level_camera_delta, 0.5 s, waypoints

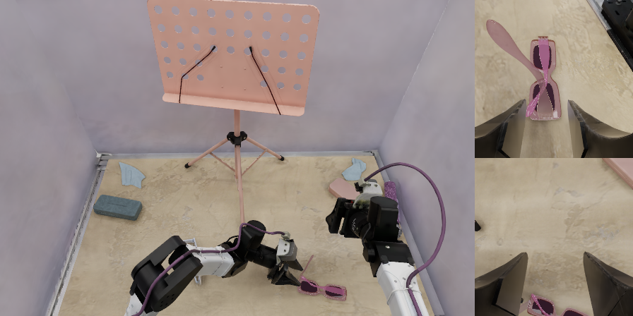R 285 810 465, -18 54 82, 97 23 5, 60. L 174 943 355, 94 22 -26, -25 -9 -96, 41. Camera 1017, 0 76 65, 100 1 0

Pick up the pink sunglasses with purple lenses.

R500500500500500500499 L501500503500498500499
